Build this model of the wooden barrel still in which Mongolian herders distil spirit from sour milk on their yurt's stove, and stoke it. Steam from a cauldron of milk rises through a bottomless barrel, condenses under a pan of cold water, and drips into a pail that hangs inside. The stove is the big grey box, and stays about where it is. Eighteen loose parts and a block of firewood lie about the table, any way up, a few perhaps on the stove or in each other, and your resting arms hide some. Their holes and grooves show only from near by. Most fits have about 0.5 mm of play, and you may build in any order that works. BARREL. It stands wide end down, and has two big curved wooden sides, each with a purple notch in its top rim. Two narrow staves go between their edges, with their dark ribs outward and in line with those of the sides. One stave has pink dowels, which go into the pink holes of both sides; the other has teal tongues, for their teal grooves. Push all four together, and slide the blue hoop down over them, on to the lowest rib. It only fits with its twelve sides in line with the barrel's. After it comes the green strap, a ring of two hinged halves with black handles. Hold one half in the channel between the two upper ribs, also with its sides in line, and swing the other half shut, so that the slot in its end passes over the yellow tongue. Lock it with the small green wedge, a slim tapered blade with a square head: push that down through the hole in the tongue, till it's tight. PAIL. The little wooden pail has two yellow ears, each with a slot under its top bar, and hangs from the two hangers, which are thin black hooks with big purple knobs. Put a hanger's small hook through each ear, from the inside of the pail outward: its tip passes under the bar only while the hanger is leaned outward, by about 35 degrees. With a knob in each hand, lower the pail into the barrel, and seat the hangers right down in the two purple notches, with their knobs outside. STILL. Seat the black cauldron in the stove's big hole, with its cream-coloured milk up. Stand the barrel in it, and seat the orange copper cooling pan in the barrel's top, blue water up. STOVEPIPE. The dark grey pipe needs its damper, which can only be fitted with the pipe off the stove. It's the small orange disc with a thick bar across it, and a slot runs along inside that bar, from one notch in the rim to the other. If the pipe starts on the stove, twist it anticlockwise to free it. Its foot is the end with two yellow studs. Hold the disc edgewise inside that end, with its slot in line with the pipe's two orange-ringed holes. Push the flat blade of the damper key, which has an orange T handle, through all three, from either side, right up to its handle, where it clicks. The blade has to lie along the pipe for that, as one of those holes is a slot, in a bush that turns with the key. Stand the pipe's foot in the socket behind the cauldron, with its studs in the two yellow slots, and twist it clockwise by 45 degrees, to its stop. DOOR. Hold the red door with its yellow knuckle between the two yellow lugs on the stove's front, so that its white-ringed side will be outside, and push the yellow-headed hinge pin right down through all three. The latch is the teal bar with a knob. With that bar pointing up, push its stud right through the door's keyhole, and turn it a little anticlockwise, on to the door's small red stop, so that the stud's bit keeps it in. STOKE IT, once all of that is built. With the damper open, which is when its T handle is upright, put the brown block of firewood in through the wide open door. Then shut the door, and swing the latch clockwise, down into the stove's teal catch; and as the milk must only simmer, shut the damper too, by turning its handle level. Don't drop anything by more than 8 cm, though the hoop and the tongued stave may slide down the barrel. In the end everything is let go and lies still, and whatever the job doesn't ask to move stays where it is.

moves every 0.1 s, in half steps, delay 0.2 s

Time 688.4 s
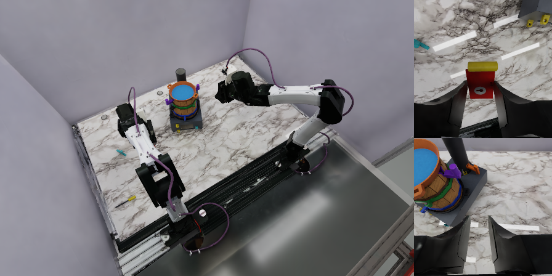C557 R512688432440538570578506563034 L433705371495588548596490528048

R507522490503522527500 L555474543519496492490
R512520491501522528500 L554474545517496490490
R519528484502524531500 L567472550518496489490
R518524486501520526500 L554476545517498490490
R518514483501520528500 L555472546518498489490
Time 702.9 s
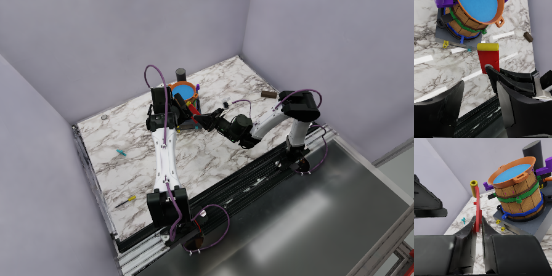C557 R487681394423478559545547576008 L475672385515562577583450525061

R454532471529492474493 L458542459479470505476
R449554472532494467493 L454554451476458499483
R452576474533494459493 L451554446475450497500
R467562481525494466493 L460538460481458496500
R477564491522496467493 L462534464484458495500
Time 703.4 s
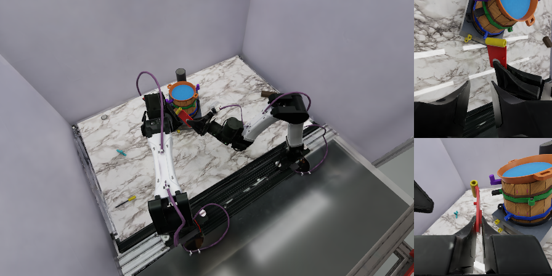C557 R477689392417481553548526584008 L464678377499570571582460541038

R481564496520496470493 L462536464485456496500
R483562500519498472493 L465538464485458496500
R488576506515498469493 L464538461484458498500
R495578514514500468493 L460534463484458498500
R497576518513502470493 L460538463484456498500
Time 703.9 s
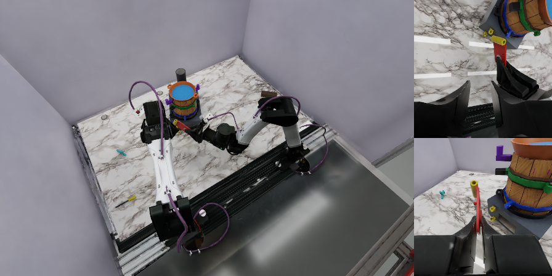C557 R473704390413493549549505587008 L459684369487577563570463561038

R500580520514502468493 L458540459484456498500
R505584526512502467493 L459540457483456500500
R510584530512502467493 L459538457484456501500
R506554522509502477493 L454542451483450502500
R502526514506502489493 L450550443480444503500
